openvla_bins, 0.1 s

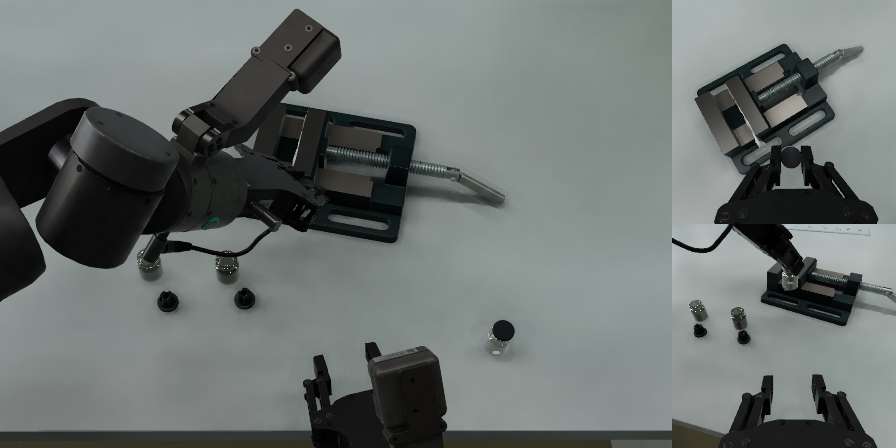R 10 115 731, -26 -59 77, 96 -21 17, 37. L -28 -33 767, 42 -4 91, 74 59 -31, 18. Camera 735, 4 -51 -86

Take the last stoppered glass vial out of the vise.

128 128 128 128 128 128 132 130 138 124 129 134 138 20
